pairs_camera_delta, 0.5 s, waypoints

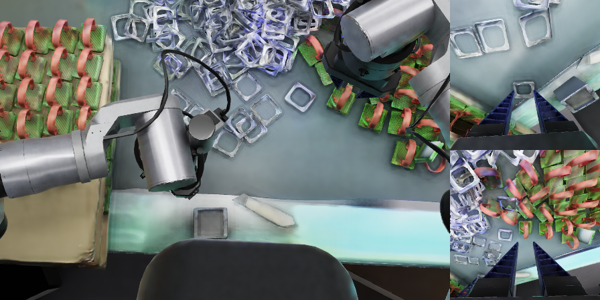R 209 -103 1076, 0 17 99, 90 44 -7, 33. L -93 45 1119, 0 17 98, 69 71 -12, 44. Camera 1127, 0 -17 -99

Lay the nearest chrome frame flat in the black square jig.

R: position x=+1 y=+2 z=+14 rotation rx=-0.2 ry=-0.1 rz=+0.5 grip=-1 | L: position x=+16 y=+11 z=-45 rotation rx=+0.2 ry=+3.0 rz=+16.4 grip=-10
